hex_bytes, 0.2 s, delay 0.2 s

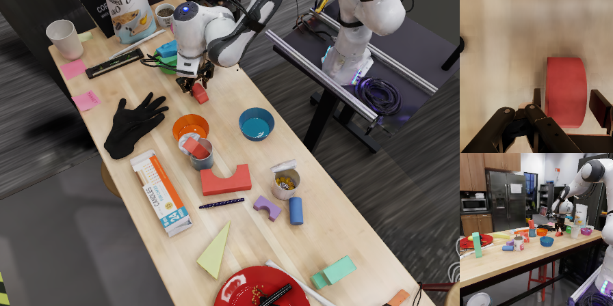R -116 949 735, 0 100 0, 82 -1 57, 55. Camera 976, 0 89 45, 100 0 0

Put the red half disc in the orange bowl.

7FE7F98038068037FDFFF
